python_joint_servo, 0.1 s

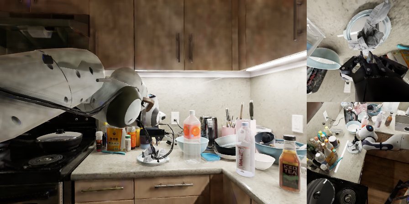R joints -9 65 24 -53 -22 146 -4, 910 70 96, 50 12 -86, -26 97 -2, 29. Camera -9 -296 360, 93 37 0, 37 -93 -1
arm.servo_j([-0.163, 1.143, 0.420, -0.920, -0.377, 2.546, -0.077])
arm.gripper.move(0.029)

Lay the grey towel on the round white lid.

arm.servo_j([-0.164, 1.054, 0.445, -0.990, -0.417, 2.451, -0.182])
